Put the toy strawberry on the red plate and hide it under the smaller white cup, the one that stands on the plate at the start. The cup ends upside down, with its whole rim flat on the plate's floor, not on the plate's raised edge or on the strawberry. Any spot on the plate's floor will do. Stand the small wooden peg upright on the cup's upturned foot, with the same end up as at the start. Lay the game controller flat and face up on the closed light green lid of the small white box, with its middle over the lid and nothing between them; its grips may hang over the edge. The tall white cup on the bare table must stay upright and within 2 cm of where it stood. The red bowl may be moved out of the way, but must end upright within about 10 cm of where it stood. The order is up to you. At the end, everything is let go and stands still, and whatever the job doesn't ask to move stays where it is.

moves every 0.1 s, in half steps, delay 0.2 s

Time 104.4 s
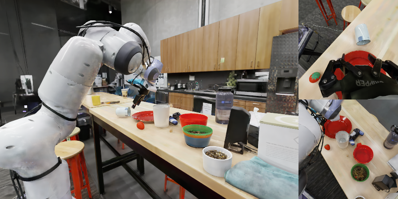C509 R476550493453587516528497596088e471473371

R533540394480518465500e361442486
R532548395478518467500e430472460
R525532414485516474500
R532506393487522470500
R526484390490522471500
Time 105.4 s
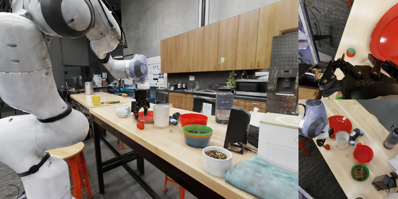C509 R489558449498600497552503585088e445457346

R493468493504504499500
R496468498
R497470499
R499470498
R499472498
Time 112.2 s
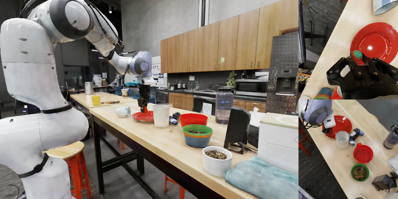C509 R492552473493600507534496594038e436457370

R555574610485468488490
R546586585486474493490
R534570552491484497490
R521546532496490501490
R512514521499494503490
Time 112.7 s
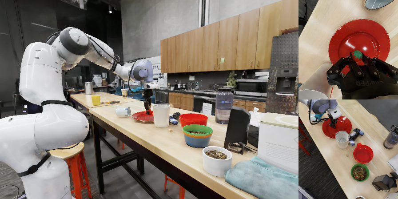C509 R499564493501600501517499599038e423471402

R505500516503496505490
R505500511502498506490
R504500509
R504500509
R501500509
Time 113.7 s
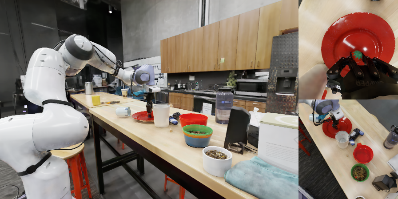C509 R501568496500600500514500599038e423476408

hold
hold
hold
hold
hold
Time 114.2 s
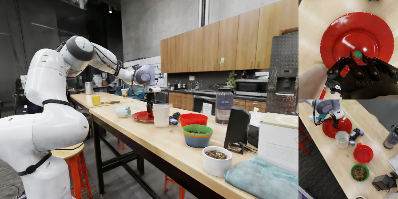C509 R502568497500600500513500599038e424477409

R499500498500500500540
R499498498500500500540
R499496498500500500540
R499492498502500499540
R502480499502500499532
R502468499502500499522
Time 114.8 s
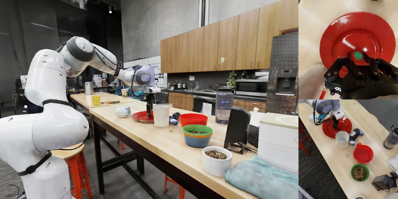C509 R501569497500600499513501599060e424477409

R492444503501500494512
R482420505501500490500
R453400509498500479500
R425386513496502469500
R386398523496504457500
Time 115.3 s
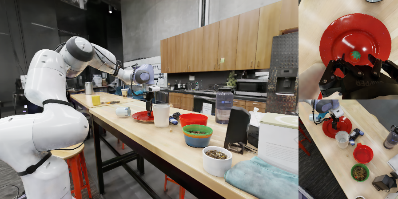C509 R501566498502600499512500599088e421477409

R359418526495504448500e372478448
R344448528495504441500e353504458
R346470532496504436500
R359480537497506430500
R372484541498506427500
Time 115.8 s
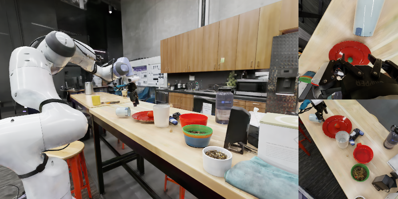C509 R479551504524597495510502599088e406473403

R395480540500504431500
R410470538499504436500e389598513
R441464527500506450500e421584514
R464458521501506461500
R490456511503506472500
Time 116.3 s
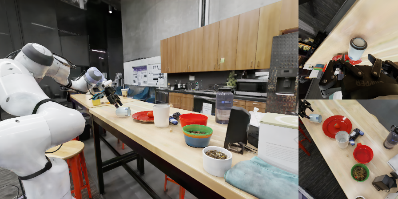C509 R447553513559580492510503599088e381486402

R505456504503506483500
R513456498505506489500
R512456497506506494500
R509458496506506494500
R509462496504504495500
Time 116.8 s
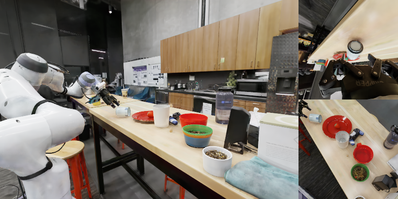C509 R443553515569572491511503599088e374495404

R505470497505504497500
R501482497
R497492495
R495498496
R495500496
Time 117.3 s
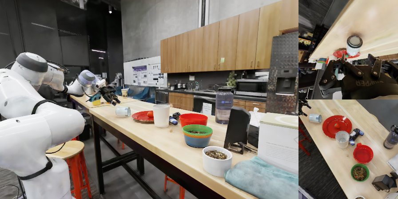C509 R445548515571570491513500599088e375494404

R495502496
R497504495
R498504497
R499506496
R501506497
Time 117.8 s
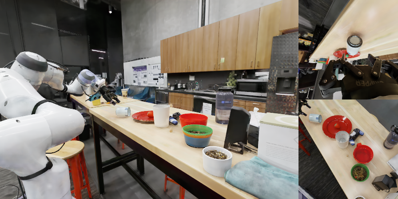C509 R444547515570570491513499599088e375493403

R501506497
hold
hold
hold
R501500504
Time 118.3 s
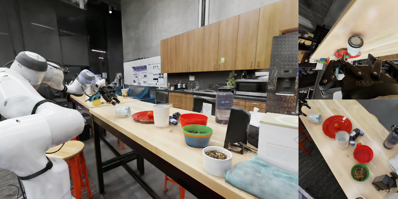C509 R444548514570571490514500599088e375493403

R501500504
R501500504
R501500504
R501500504
R501500504
R505506504
R508512504500502500500
R516530502
R524546501500506500500
R529560500500506500500
R533568502
R531570504
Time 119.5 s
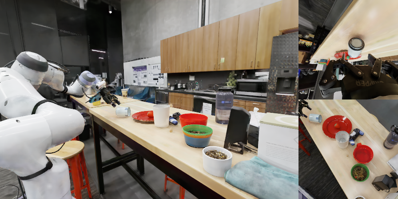C509 R445552514569571489515500599088e375493403

R529570505
R523558506
R519548507e487540516
R515530509e487536513
R513518508
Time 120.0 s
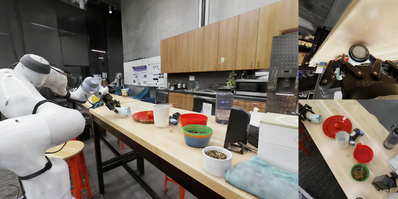C509 R449563513569571488516501599088e375496405

R514508510
R514504510
R514502510
R514502510
R513502508
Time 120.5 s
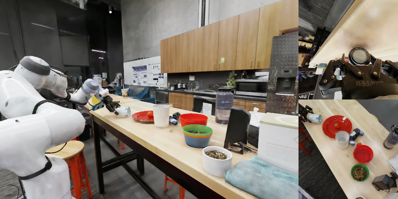C509 R449566513569572488517501599088e374497406

R510502508
R504500507
R501498504
R498496504
R498496501
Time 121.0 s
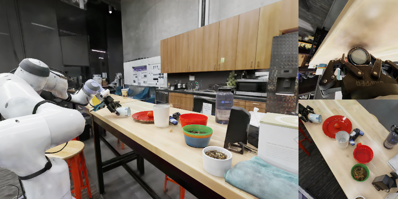C509 R451566513569571488517500599088e374500407

hold
hold
hold
R498500497
R498500497
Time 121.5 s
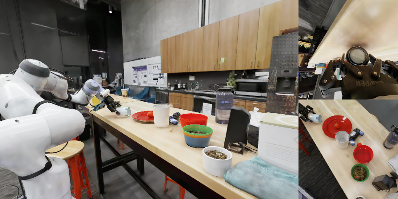C509 R451566514570570489516500599088e373500407

R496500498
R496500498
R496500498500502500460
R498500497500502500460
R497502495500502500460
R498502497500502500460
R498502497500502500460
R498502497500502500460
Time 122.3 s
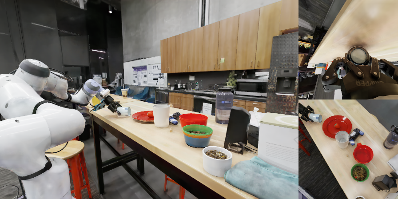C509 R451566514570571489516500599071e373500407

R498502497500502500460
R498502497
hold
hold
hold
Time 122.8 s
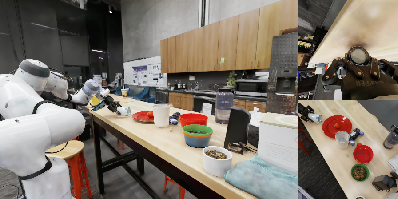C509 R451566514570571488517500599071e373500407

R499492498
R499482498
R505464497502500506490
R511444498503500512490
R523424495505502526490
R535412491507502536490
R548416490508500552490
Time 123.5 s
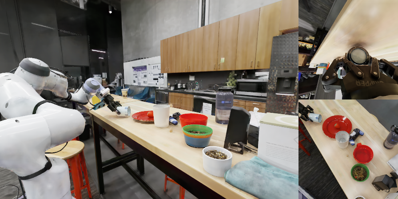C509 R451563513568572487519500598071e375498407

R558424486513500563490
R563436483515500569490
R563444480516500571490
R561458479517500573490
R559468480518498572490
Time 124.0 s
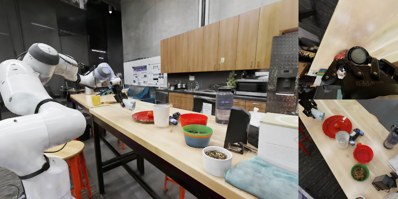C509 R461550510542590490524500597071e389484405

R561476484519498569490e612460496
R564480484521500568490e610476504
R568482487521500565490
R572484486522500562490
R575484487522502562490
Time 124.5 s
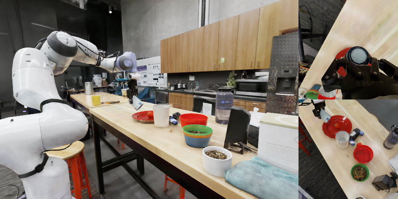C509 R474545505497600499528502596071e411474404

R578484487523502561490
R581484488523502561490
R583488488522502560490
R578496492519502550490
R574508497516502542490e598576541
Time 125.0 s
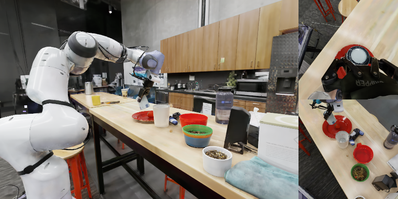C509 R486541499454588514531501595071e433475406

R557518503511500528490e571574542
R543524507507498517490
R528528510502498506490
R518524512
R515520509
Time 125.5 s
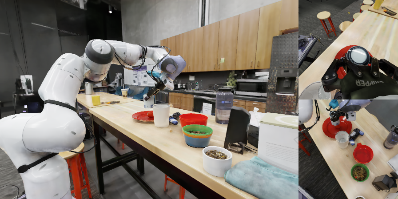C509 R496538497433570524534500594071e448482409

R516516506
R518516505
R518516502
R516516502
R513514501
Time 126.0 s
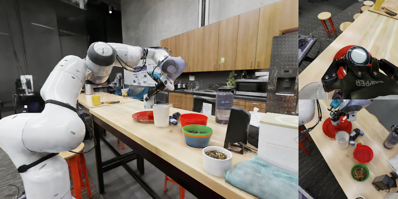C509 R497538498432570524533500594071e450485410

R507508500
hold
hold
R500494500
R500494500
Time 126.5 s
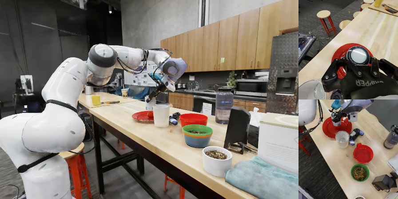C509 R499541498433571523533500594071e450487412

R497496499
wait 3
R497508499
R497518499
R497542499
R497566499e482526527
R498584501e477534534
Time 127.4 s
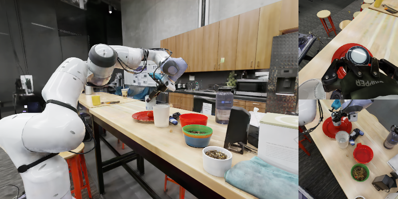C509 R499541498433571523533500594071e450487412

R497594502
R496582501
R497564499
R500538500
R504520502e483510511
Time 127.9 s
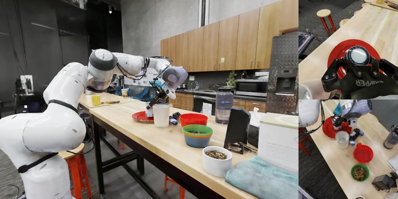C509 R498554498432569522532501595071e449492416

R504510502e482506509
R501510502
R497510499
R496510498
R499508498
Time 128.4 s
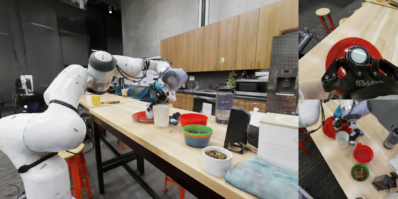C509 R499556498433570523533500595071e448493418

R499508498
R500508500
R500508500
R500508500
R503508501
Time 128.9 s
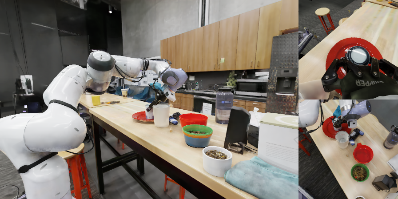C509 R498556498433570524533500594071e446493418

R503508501
R503508501499498498517
R503508501499498498517
R503508501499500498517
R501506502499500498511
R501496502
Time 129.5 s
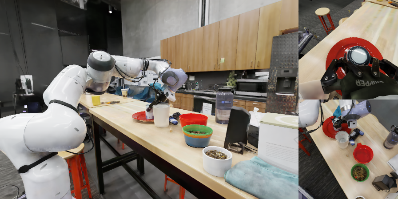C509 R498557498433570523533500594081e446494418

R502488503
R504486502
R503486501
R501486502
R500488500
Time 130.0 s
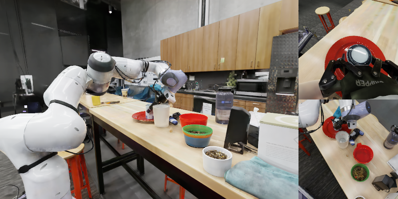C509 R498559498433571523533500594088e446494419

R500492500
hold
R503494498
R507488496
R519468492
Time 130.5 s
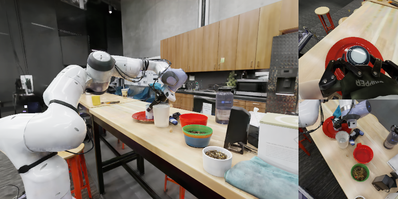C509 R499557498433571524533499594088e446493418

R532448486497500499500
R553422475494502494500e538506489
R568400462492502491500e548508485
R582394446487504484500
R588402437485504477500
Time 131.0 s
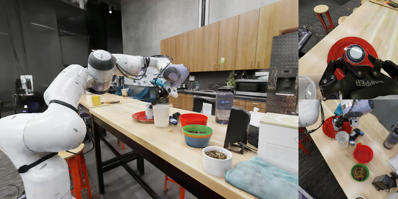C509 R504549496436573525534497594088e449492416

R585428415482506473500
R579448395479506471500
R567470370477506469500
R556484353479504468500
R541502344482504469500e414480518
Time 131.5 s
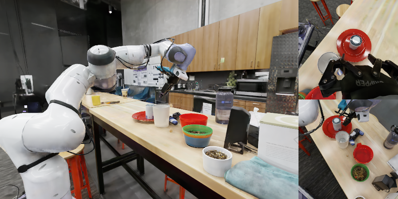C509 R523533482453586522539498592088e452489413

R534516344486504468500e399486525
R520546353487504466500
R511572361484504465500
R490608375483506463500
R475630385480506463500
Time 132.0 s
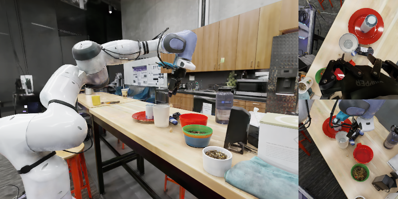C509 R533531453473596513542500591088e439485414

R466632398480504465500
R467624407480504465500
R477594424483502470500
R485566441489502476500
R496536462493500483500
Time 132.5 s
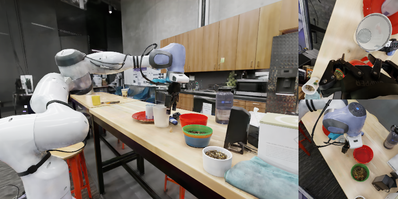C509 R529549438489599505546500589088e419491420

R502516477500500488500
R506504487502498492500
R506500494503498493500
R503500498503498493500
hold
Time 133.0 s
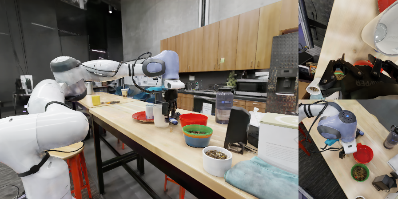C509 R527558430498600499547502588088e410498423

Re492508503
Re494506502
hold
hold
hold
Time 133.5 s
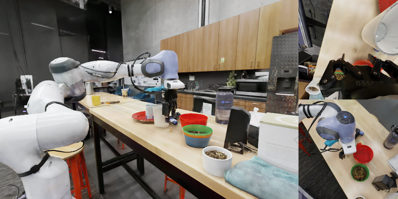C509 R528558430500600500546500589088e408499424

hold
hold
hold
R501510502501500502460
R501520502501500502460
R501544502499500503460
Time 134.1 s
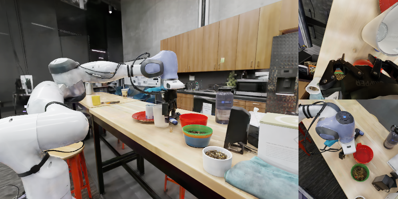C509 R528558430501600500546500589088e408500424

R502568503499500503471
R503570501498500501482
R504562499498500501492
R503538498
R504522499
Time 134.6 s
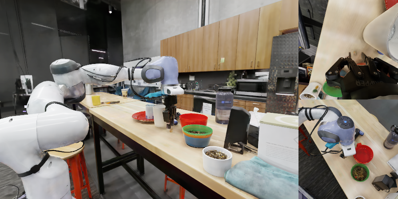C509 R527566431500600501547499588045e408501425

R504510499
R504508502
R504508502
R504508502
R504506502
R503506501
R503502501
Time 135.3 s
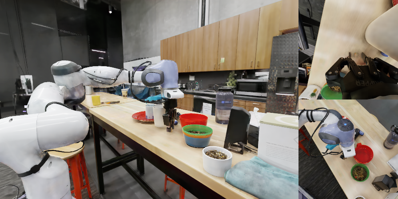C509 R527569430500600500547500588045e408503425

hold
hold
R502498503
R502498503
hold
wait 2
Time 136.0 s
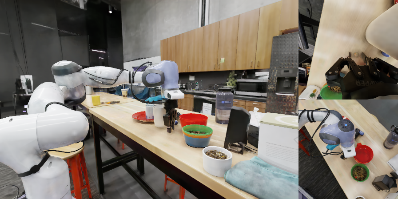C509 R528569430500600500547500588045e408503425

hold
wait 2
R498500501500500500460
R498500501500500500460
R497500499500500500460
R497500499500500500467
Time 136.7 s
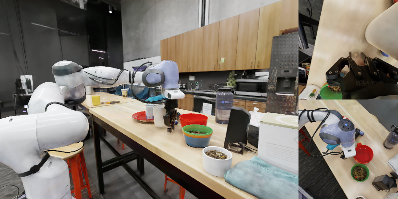C509 R528569430500600500546500589043e408503425

R497500499500500500478
R497500499500500500488
R497500499500500500488
R497500499500500500488
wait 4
R497490499
R497478499
R497444499
R497410499
R494368502499498503490
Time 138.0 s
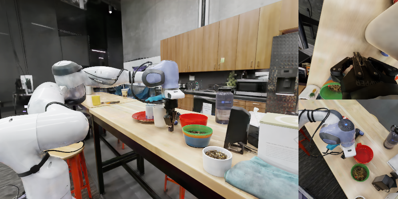C509 R528569430500600500546500589011e408503425

R489342505501496504490
R485332517499484506490
R480330525500474507490
R475352545501458509490e521410448
R469372559501446509490e518414447
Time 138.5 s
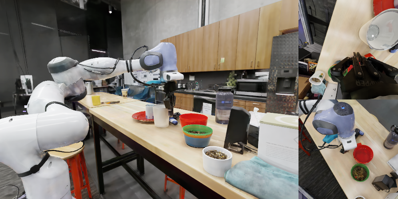C509 R529548431503600499543499590011e408498423

R460406581501436509490
R453430596500430507490
R447456609500426507490
R444476618497426507490
R443486621497426507490
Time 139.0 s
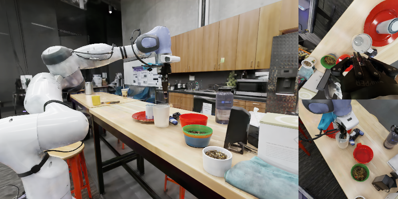C509 R523527447503600501507499600011e409488417

R446488622496426505490
R448484621496426505490
R450480621498426504490
R455486618498426504490
R463494611498426504490
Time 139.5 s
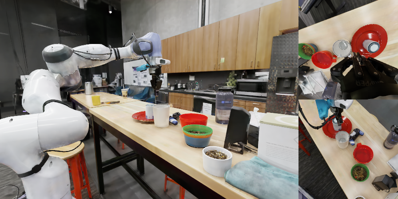C509 R512527472502600500461500592011e409486416

R473518594499428503490e543490500
R481536580499432503490e535498503
R492554558501444502490
R499562542502454499490
R505552523502468499490
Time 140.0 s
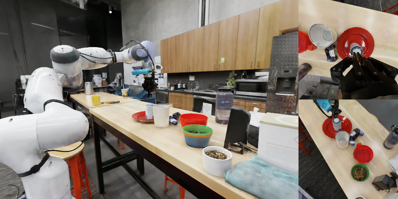C509 R502534492499600499425500566011e413487417

R511544510502480499490
R514526500502490496490
R516512499502494496490
R514502500
R512502500
